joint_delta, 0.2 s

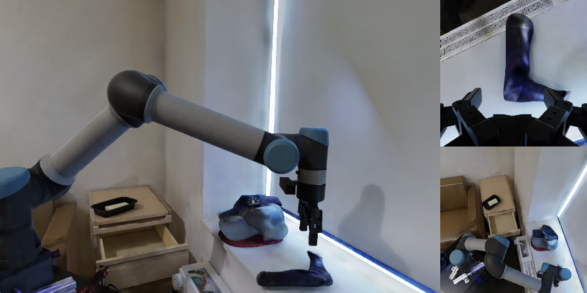R joints -249 -40 60 -110 -90 -185, 408 -695 199, 0 0 -100, 90 44 0, 85. Camera -384 -817 548, 88 45 -13, 45 -89 2

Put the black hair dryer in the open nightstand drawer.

R502506507488500501500
